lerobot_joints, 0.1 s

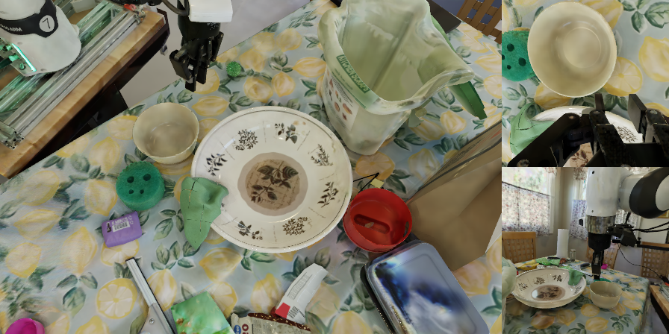R joints -7 -1 17 -145 -24 138 30, 430 24 162, -4 -28 -96, 3 96 -28, 30. Camera 748 -330 702, -21 39 -89, 88 48 0
{"j1.pos": -7.4, "j2.pos": -0.5, "j3.pos": 16.6, "j4.pos": -145.4, "j5.pos": -23.9, "j6.pos": 138.0, "j7.pos": 29.8, "grip.pos": 34}

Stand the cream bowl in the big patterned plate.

{"j1.pos": -7.4, "j2.pos": -3.3, "j3.pos": 16.8, "j4.pos": -154.3, "j5.pos": -30.4, "j6.pos": 146.5, "j7.pos": 32.2, "grip.pos": 50}
